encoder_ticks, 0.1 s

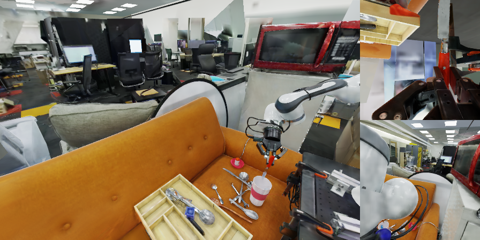R joints -105 76 54 -128 -28 113 -121, 316 -59 391, -20 87 -45, -98 -21 1, 16. Camera 335 585 903, 54 -68 -49, -79 -61 -3
852,2912,2667,589,1726,3332,666,16

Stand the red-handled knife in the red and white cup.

855,2930,2672,637,1741,3281,629,0
